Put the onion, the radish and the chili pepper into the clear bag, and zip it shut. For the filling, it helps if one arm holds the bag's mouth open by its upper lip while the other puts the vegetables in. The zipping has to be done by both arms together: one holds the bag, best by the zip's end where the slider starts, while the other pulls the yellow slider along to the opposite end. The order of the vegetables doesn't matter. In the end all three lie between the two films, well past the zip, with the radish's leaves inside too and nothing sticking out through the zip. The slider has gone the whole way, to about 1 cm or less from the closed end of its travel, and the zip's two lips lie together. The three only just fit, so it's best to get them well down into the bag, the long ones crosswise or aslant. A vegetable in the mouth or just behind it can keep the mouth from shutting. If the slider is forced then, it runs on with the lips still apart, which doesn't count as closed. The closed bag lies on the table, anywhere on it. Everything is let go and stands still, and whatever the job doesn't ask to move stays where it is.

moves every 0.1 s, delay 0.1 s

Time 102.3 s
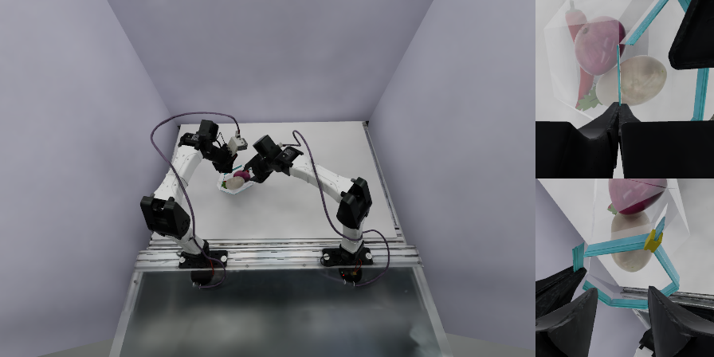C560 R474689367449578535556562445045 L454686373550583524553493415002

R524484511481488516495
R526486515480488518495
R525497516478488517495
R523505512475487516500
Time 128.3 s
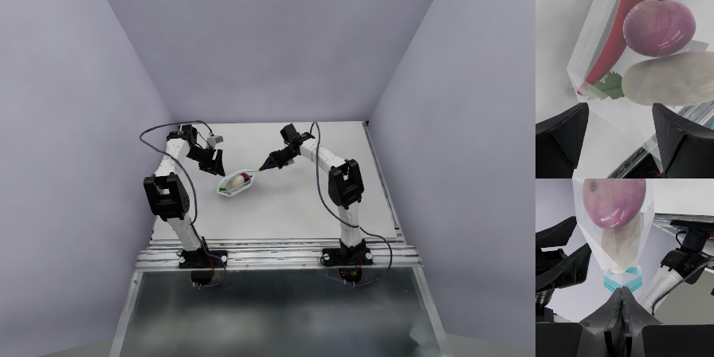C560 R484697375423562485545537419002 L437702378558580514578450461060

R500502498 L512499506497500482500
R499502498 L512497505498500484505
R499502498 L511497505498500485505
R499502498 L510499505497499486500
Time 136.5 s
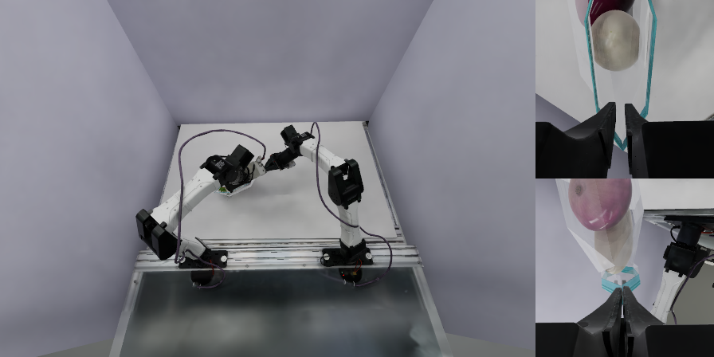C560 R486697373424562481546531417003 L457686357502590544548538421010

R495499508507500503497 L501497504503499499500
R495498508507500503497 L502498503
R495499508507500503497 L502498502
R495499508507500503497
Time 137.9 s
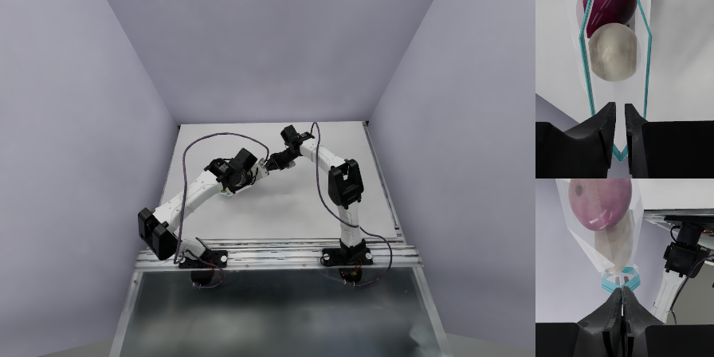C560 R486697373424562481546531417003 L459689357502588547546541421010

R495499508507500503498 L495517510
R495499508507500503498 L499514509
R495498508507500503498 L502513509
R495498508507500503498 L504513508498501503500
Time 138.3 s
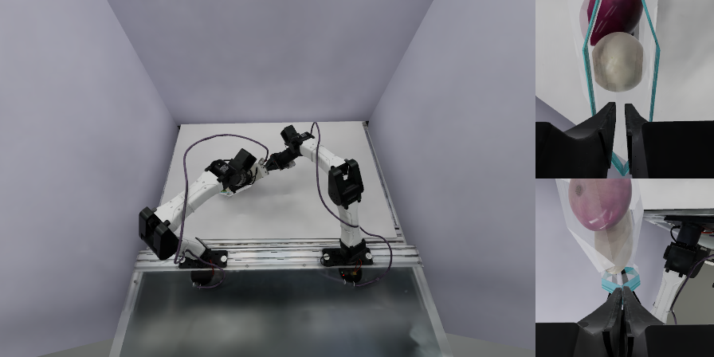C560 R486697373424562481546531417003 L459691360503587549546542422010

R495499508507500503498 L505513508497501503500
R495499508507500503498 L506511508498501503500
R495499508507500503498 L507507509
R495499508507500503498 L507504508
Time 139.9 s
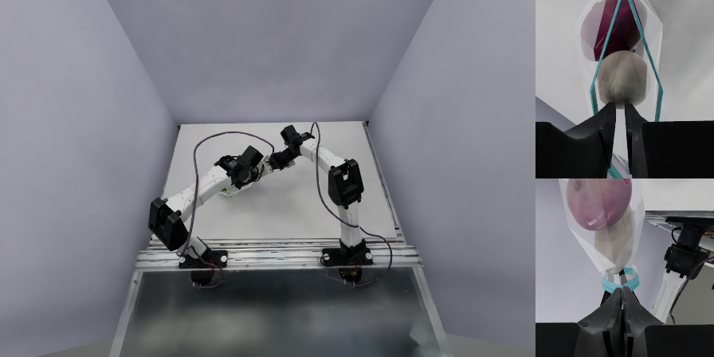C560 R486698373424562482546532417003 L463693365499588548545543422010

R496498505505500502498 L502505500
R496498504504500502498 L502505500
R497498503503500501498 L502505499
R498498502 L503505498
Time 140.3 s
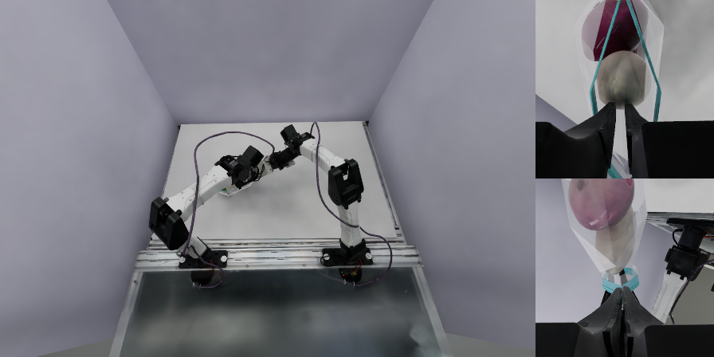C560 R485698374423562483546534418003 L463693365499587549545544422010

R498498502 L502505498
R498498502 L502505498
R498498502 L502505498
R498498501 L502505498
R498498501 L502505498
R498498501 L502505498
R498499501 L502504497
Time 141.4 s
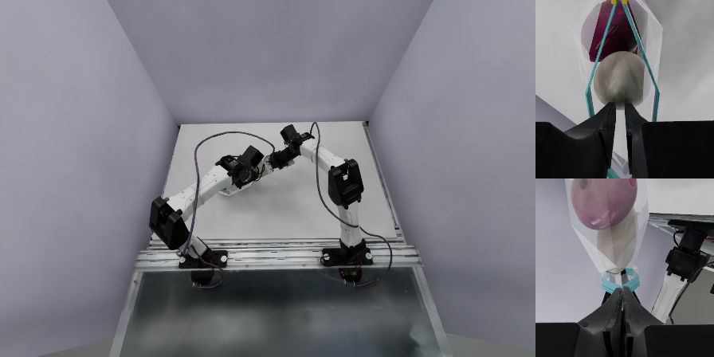C560 R485697375423562484546536419002 L463693365499587549545544422010

L502506500
L503508502
L503508502
L502510503
L502513504
L502512504
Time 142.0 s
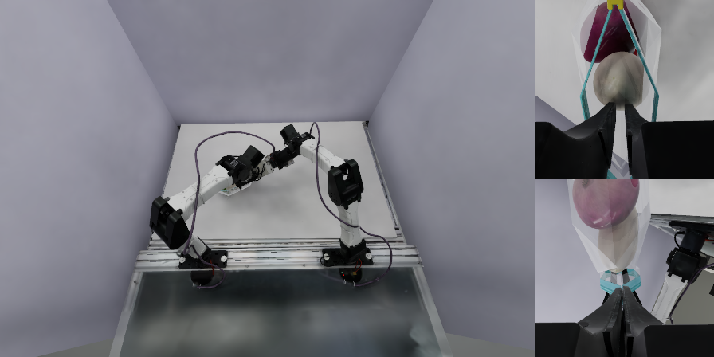C560 R484697375423562485545537419002 L463694366499587549545544422010

L502514503
R501499498 L500517503498501499500
R501500498 L499517503
R501500498 L499516503497501499500
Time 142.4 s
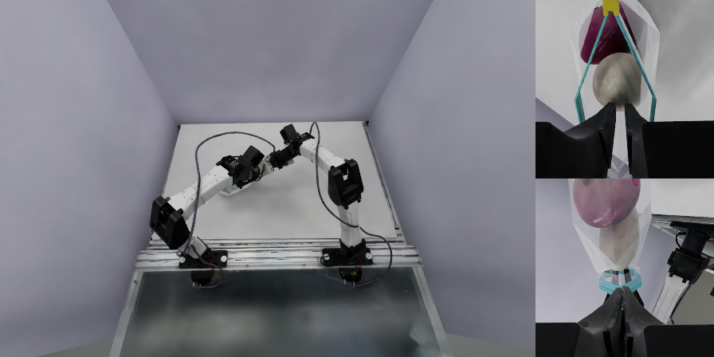C560 R484697376423562485545537419002 L464694366500587550545545423010

R501500497 L498515502496501500500
R501500497 L498515502496501500500
R502500497 L497514502497500501500
R502500497 L497514502497500501500
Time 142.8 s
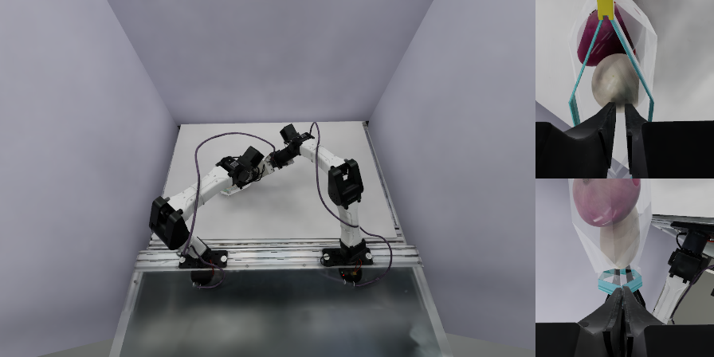C560 R484697376422561486545537419002 L464695366501587550545544422010

R501500497 L497514502497500501500
R502500497 L496513502497500501500
R502500497 L496513502497500501500
R502500497 L496513502497500501500
R501500497 L496513502497500501500
R502500497 L496513502497500501500
R502500497 L496513502497500501500
R502500497 L496513502497500501500
R502500497 L496513502497500501500
R502500497 L496513502497500501500
R501500497 L493513501497500501500
R502500497 L490513500497500501500
R502500497 L490513500497499501500
R502500497 L487513499497499502500
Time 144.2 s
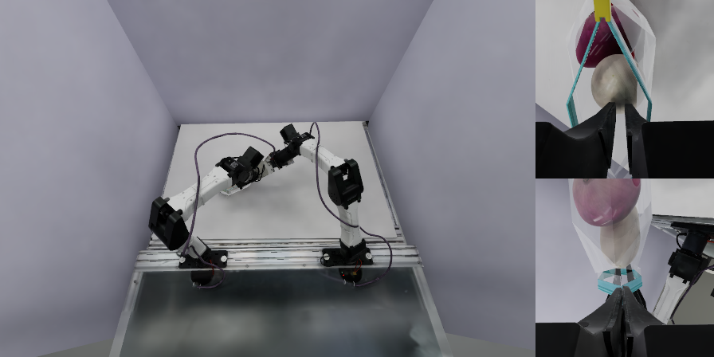C560 R484697376422562486545538419002 L465695366503586550545544422010

R501500497 L484513499496499503500
R502500497 L484513498496499503500
R502500497 L481512498496499503500
R502500496 L478512497496498504500
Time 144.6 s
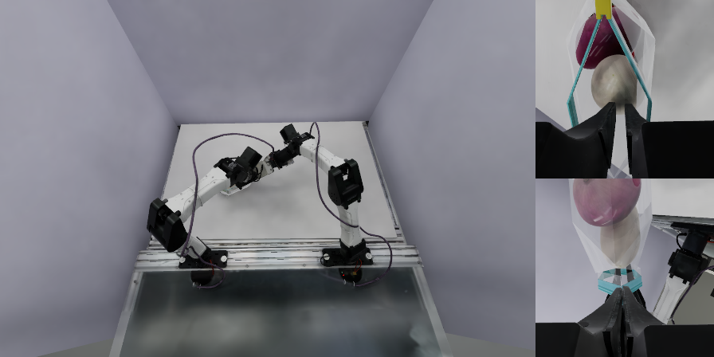C560 R484697376422562486545538419002 L464695366505586551545543422010

R502500496 L478513496496498505500
R502500496 L478513496496498506500
R502500496 L479513496496497507500
R502500496 L479513496495497508500
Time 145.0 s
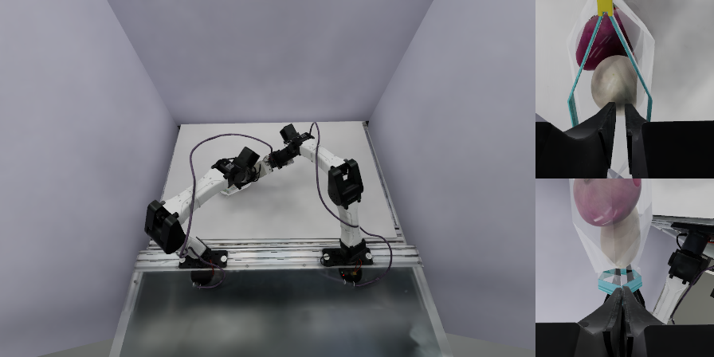C560 R484697376422562486545538419002 L464695366508586551545542422010

R502500496 L479513496495497508500
R502500496 L478513496495497508500
R502500496 L479513496495497508500
R502500496 L479513496495497508500
R502500496 L478513496495497508500
R502500496 L479513496495497508500
R502500496 L479513496495497508500
R502500496 L479513496495497508500
R502500496 L479513496495497508500
R502500496 L479513496495497508500
R502500496 L479513496495497508500
R502500496 L479513496495497508500
R502500496 L500500500500500500500
R502500496
R502500496
R502500496 L498500501
R502500496 L498496500500500503500
R502500496 L499492499501500505500
R502500496 L502490501501500506500
R502500496 L505488502501500505500
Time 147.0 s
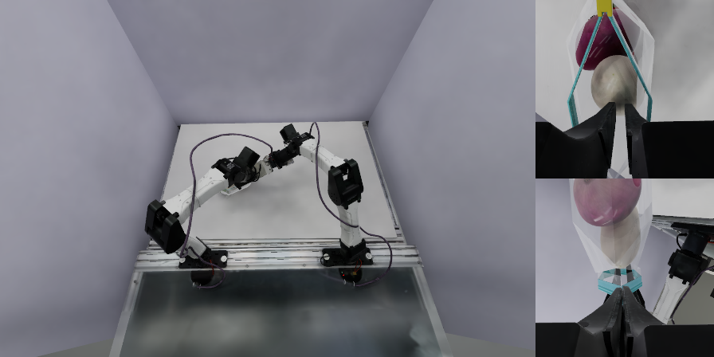C560 R484697376422562486545538419002 L464695366507586551545543421010

R502500496 L509487505502499503500
R502500496 L513486507
R502500496 L510490509503498501500
R502500496 L504494509503498501500
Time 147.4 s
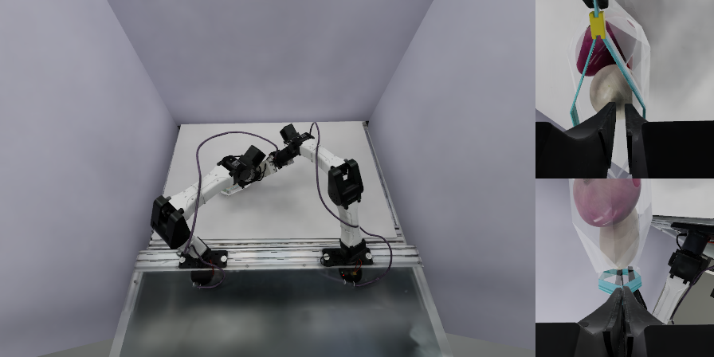C560 R484697376423562486545538419002 L468694367505587549542543420010

R502500496 L501497510503498501500
R502499496 L499500511503497501500
R502499496 L499499511503497501500
R502499496 L500501512503498501500
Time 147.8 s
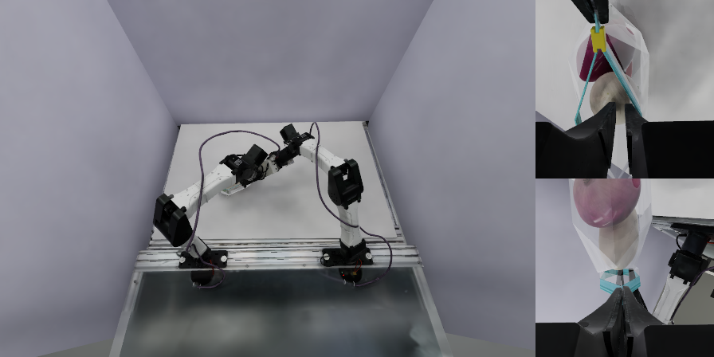C560 R484697376423562486545538419002 L469694367506587549542542420010

R502499496 L502502514503498501500
R502499496 L502502513504498501500
R502499496 L503504515504498501500
R502499496 L505505516504498501500
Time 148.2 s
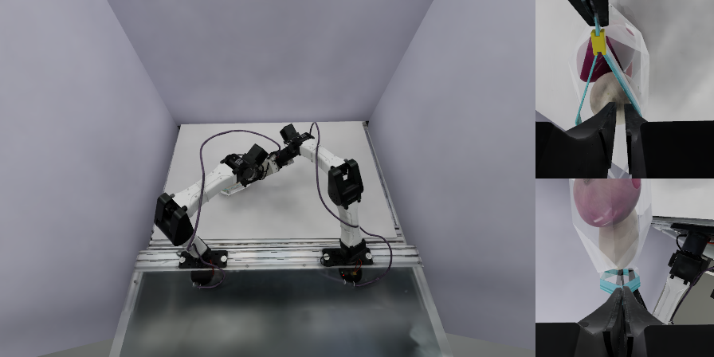C560 R484697376423562486545538419002 L470694368505587548542542419010

R502499496 L504505517504498501500
R502499496 L504505516504498500500
R502499495 L504505515504498500500
R501499495 L504505514504498499500
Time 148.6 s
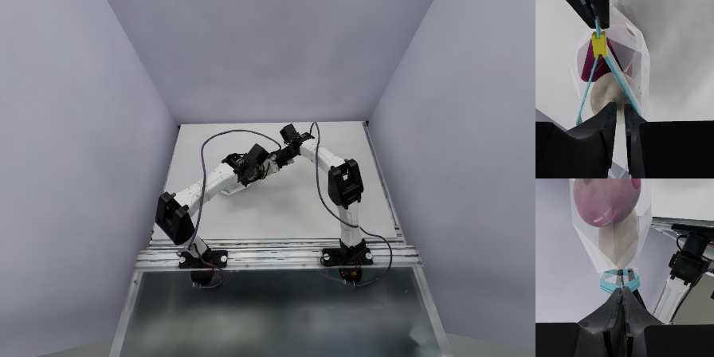C560 R484698376423562487545538419002 L470694368504587549541543420009

R502499495 L504505514504498499500
R502499495 L504505514504498499500
R502499495 L504505514504498499500
R501499494 L504505513504498499500
R501499495 L504505513503499499500
R501499494 L504505513503498499500
R502499494 L504505513503498499500
R501499494 L504505513503498499500
R501499494 L504505513503499499500
R501499494 L504505513503498499500
R502499494 L504505513503499499500
R501499494 L504505513503498499500
R501499494 L502500509503499499500
R501499494 L499496505503498499500
R502499494 L497491501503498499500
R502499494 L496485497503498499500
R501499494 L496476494503498499500
R501499494 L496467491503498499500
R501499494 L498462490503498500516
R501498495 L499460488503498500516
R501497497 L495466490503498502539
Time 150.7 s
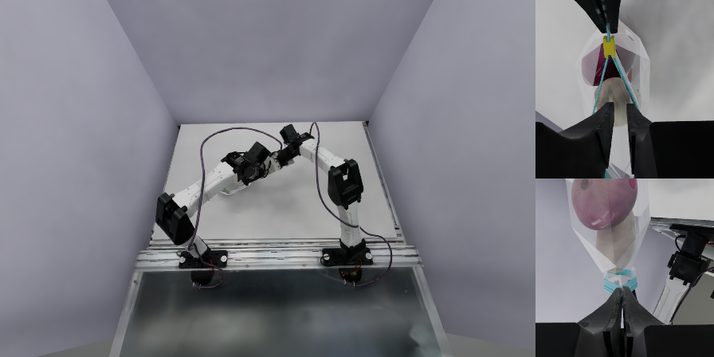C560 R484698376423563486545537419002 L472690368508586550542542420019

R501497497 L493473491502497503529
R501497497 L490482496502497504540
R501497497 L489488501503496504521
R501497498 L487496505503496505522
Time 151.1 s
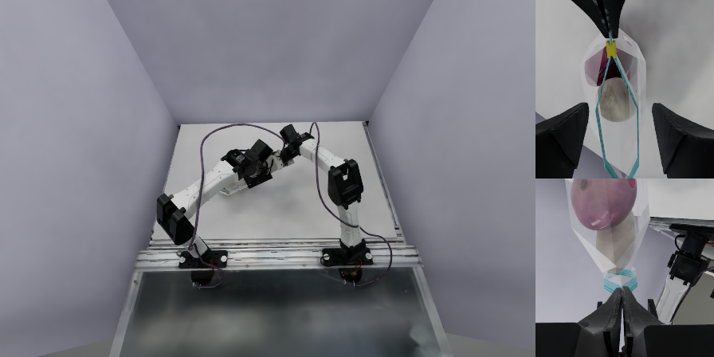C560 R484698376423563486545537419002 L475686367510586549542541419065

R501497497 L486499507504496504509
R501497497 L486500508504496504506
R501497497 L485500508504497504500
R501497497 L485498508504497504500
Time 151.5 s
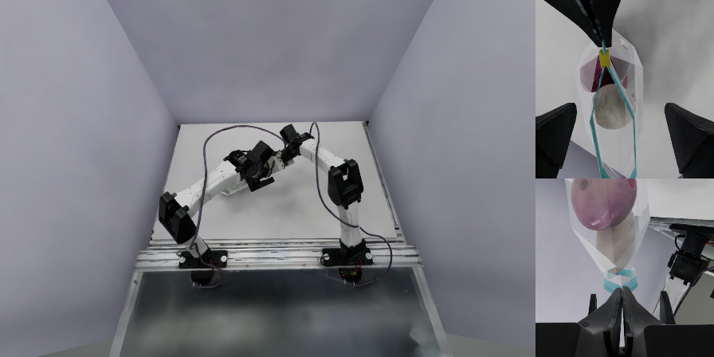C560 R484698376423563486545537419002 L476689367510587548542540419080

R501497497 L483498509505497504500
R501497497 L482497509505497504500
R501497497 L482497509505497505500
R501497497 L483493508505497505500
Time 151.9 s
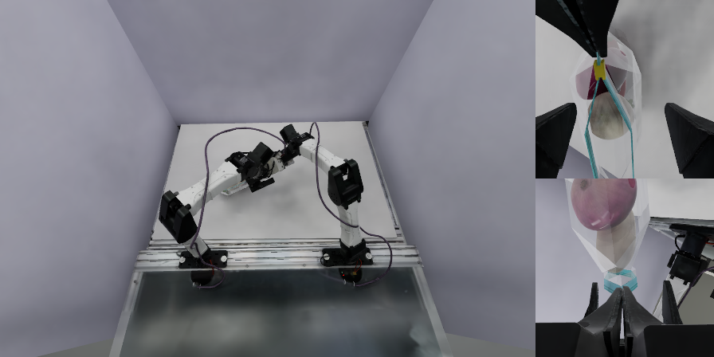C560 R484698376423563486545537419002 L476693368510587548543540419080

R501497497 L483490507505497505494
R501497497 L482490506504497505494
R501497497 L481489504504497505487
R501497498 L480490504504497505487
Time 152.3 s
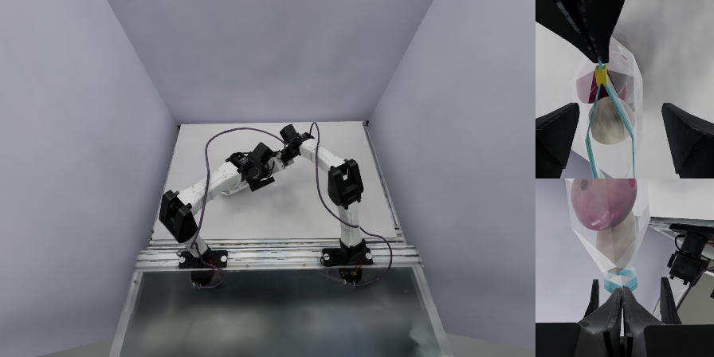C560 R484698376423563486545537419002 L477693369511587549543540419074

R501497497 L480490503504497506487
R501497497 L482489502504498505487
R501497497 L484488502504498504487
R501497497 L484488501504498504487
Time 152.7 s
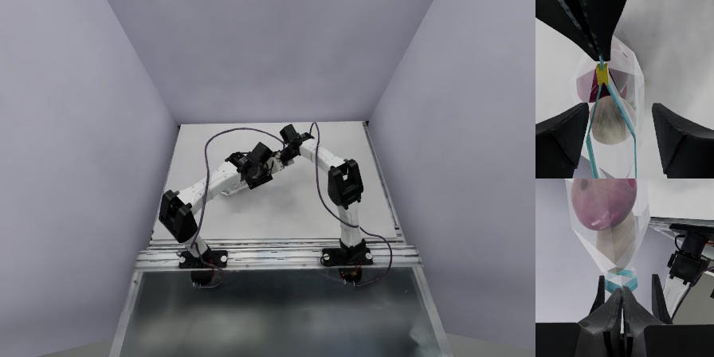C560 R484698376423563486545537419002 L476694369510587549543540419055

R501497497 L484488501504498504487
R501497498 L485489499503498504487
R501497499 L487490498502498503487
R502497499 L490492497501498502487
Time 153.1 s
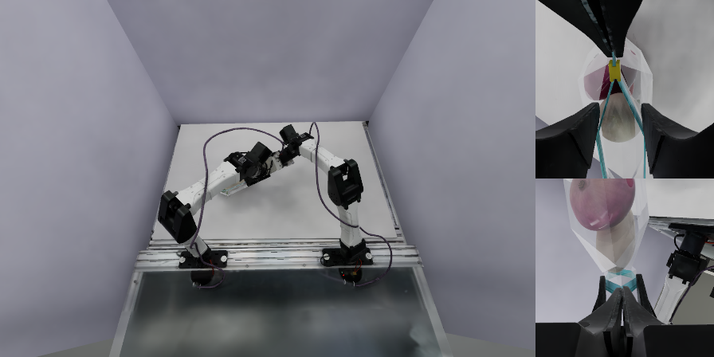C560 R484698375424563485546536419002 L474693370508586550542543420038

R503497500 L491492499502499502487
R504497502 L493492500502499501487
R504497502 L494492501502499501487
R504497502 L495493502502499501494
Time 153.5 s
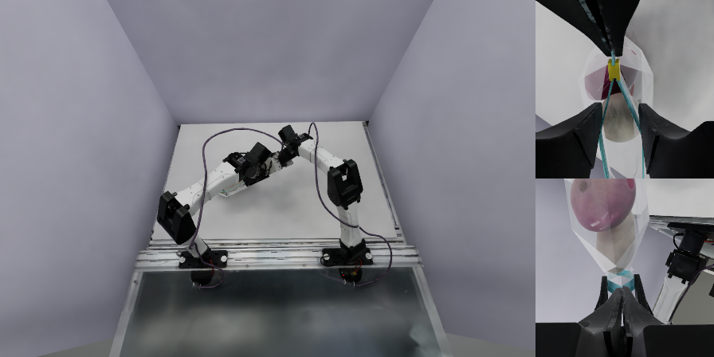C560 R483698374424563484546536419002 L473693369507587550542542420034

R503497501 L495493502502499501494
R503498501 L495493502502499501494
R503498502 L495494503502499501504
R503499502 L495495503
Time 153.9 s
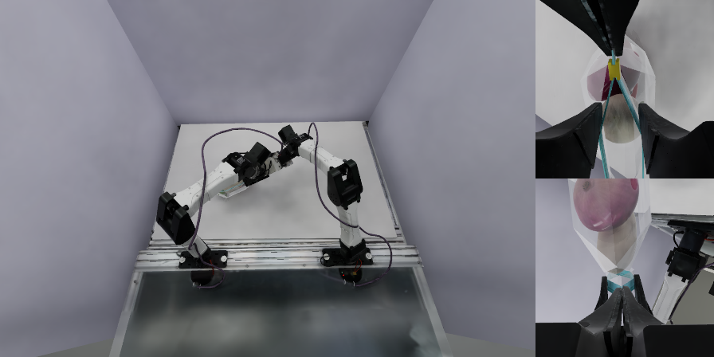C560 R483697374423562484546536419002 L473692369508586550542542420034

R504499502 L496496503502499502500
R504500502 L496497503502498502500
R504500502 L496497503
R504500502 L496497503
R504500503 L496497503
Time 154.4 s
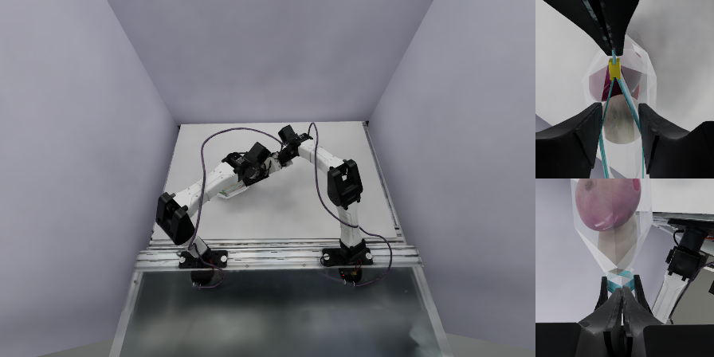C560 R483697374423562483546536419002 L473692369508586550542542420034

R504500503 L496497503
R504500503 L496498503
R504501503 L496498503
R504501503 L497499503
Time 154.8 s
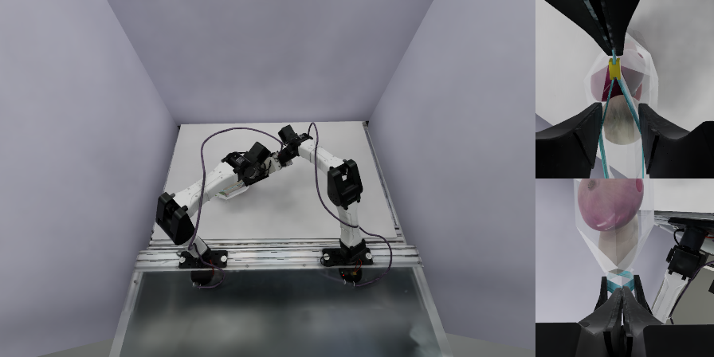C560 R483697373423561483546536419002 L473691369508586550542542420034

R504501503 L497499503
R505501502 L497499503
R505501502 L497499503
R505502502 L497500503
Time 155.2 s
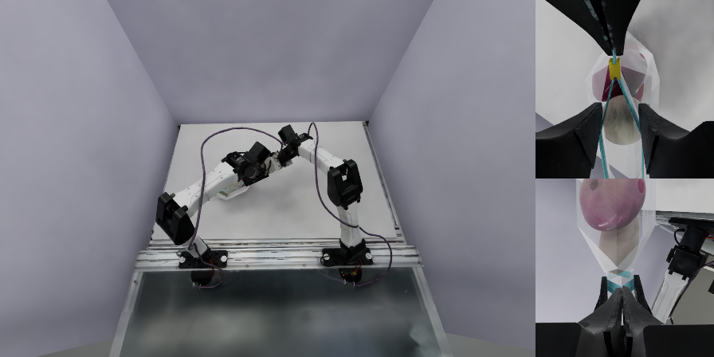C560 R483697374422561484546537419002 L473691369508586550542543420034

R505502502 L497500503
R505502502 L497500502
R505502502 L497500502
R505502502 L498500502
R505502502 L498500502
R505502502 L497500502
R505502502 L497500502
R505502502 L497500502501499501490
R505502502 L498500502
R505502502 L498500502
R505502502 L498500502
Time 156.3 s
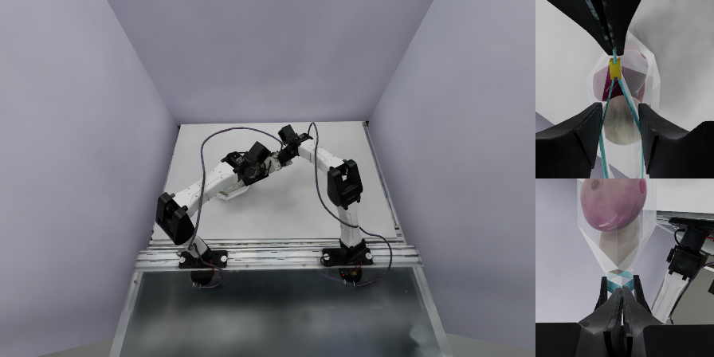C560 R483697374422561484546537419002 L473691369508586550542543420033

R505502502 L498500502
R505502502 L498500502
R505502502 L498500502
R505502502 L498500502
R505502501 L498500502
R505502502 L498500502
R505502502 L498500502
R505502502 L498500502
R505502501 L498500502
R505502502 L498500502
R505502502 L498500502
R505502502 L498500502
R505502502 L498500502
R505502501 L498500502
R505502501 L498500502
R505502502 L498500502
R505502502 L498500502
R505502502 L498500502
R505502501 L498500502501499501506
R505502502 L498500502
R505502502 L498500502
R505502502 L498501502
R505502502 L498501502
R505502502 L498501502501499501523
